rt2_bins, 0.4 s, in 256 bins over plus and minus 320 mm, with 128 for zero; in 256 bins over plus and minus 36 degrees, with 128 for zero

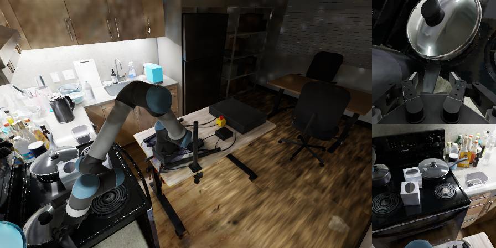R 674 217 131, 45 -23 -87, -87 -33 -36, 62. Camera 568 789 885, -58 -58 -56, -71 71 0

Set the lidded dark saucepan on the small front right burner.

0 137 124 112 128 128 128 70
